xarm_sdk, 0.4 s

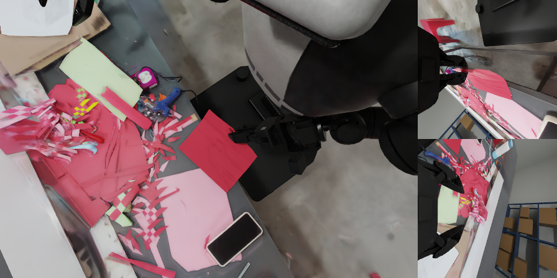R 379 -451 269, 76 30 -57, 38 -93 1, 92. L 153 16 48, 51 -47 -72, 85 18 49, 9. Camera 311 113 949, -10 -14 -99, -82 57 0
right.set_servo_cartesian([378.6, -450.6, 269.5, 178.5, -55.1, 23.3])
right.set_gripper_position(850)
left.set_servo_cartesian([153.4, 16.0, 48.0, 145.3, 29.6, 82.9])
left.set_gripper_position(79)

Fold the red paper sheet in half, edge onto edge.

left.set_servo_cartesian([173.0, 20.4, 66.5, 164.7, 34.1, 93.5])
left.set_gripper_position(0)
